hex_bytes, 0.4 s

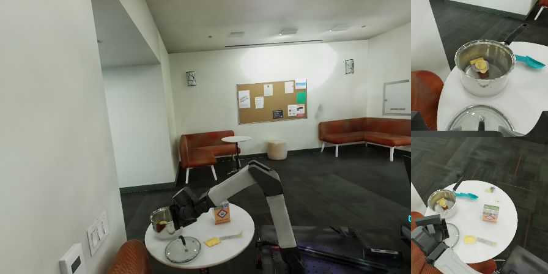R -161 511 849, -51 47 73, 82 0 57, 52. Camera 646, -1 14 99, 100 9 0

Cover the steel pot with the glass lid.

6B67FC79B7987D180449E
